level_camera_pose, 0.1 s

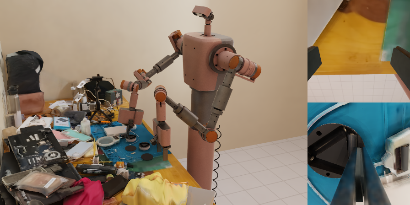R -158 837 1739, -19 98 -7, -95 -20 -24, 0. L 41 756 1357, 4 100 0, -31 1 95, 78. Camera 881, 0 34 94, 100 0 0
R460709685481598493405480476000 L510689589504600500469501595078

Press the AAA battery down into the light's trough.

R462712684481598492405480475000 L510689589503600500469501595078
